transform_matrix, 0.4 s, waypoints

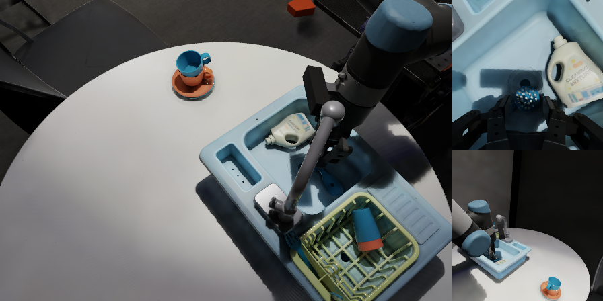R 563 38 82, 29 1 -96, -64 -74 -20, 44. Camera 925 178 753, -30 -34 -89, -75 67 0
matrix: 0.711 -0.639 0.293 0.563 -0.670 -0.743 0.007 0.038 0.213 -0.201 -0.956 0.082; gripper: 0.044

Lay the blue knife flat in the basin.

matrix: 0.692 -0.435 0.576 0.577 -0.474 -0.876 -0.091 0.064 0.544 -0.210 -0.812 0.113
